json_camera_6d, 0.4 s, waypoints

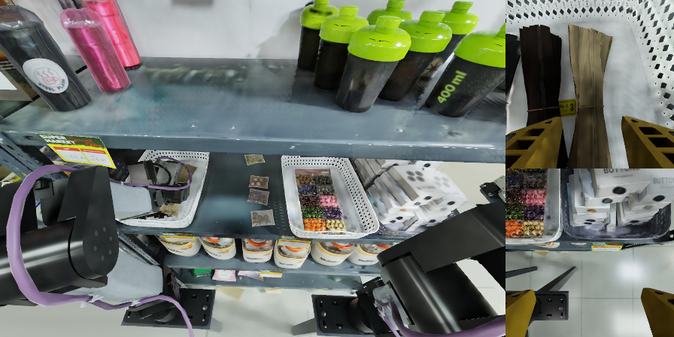R 426 134 370, 1 25 97, 100 1 -2, 93. L -268 67 676, 4 -8 100, 100 7 -3, 51. Camera 584, 0 -67 -74
{"right": {"position": [0.426, 0.134, 0.370], "rotation": [0.010, -0.967, 0.253, 1.000, 0.006, -0.015], "gripper": 0.093}, "left": {"position": [-0.268, 0.067, 0.676], "rotation": [0.068, -0.994, -0.080, 0.997, 0.071, -0.030], "gripper": 0.051}}

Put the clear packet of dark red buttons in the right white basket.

{"right": {"position": [0.426, 0.134, 0.370], "rotation": [0.010, -0.968, 0.252, 1.000, 0.007, -0.015], "gripper": 0.093}, "left": {"position": [-0.266, 0.061, 0.658], "rotation": [0.081, -0.987, -0.141, 0.996, 0.084, -0.012], "gripper": 0.051}}
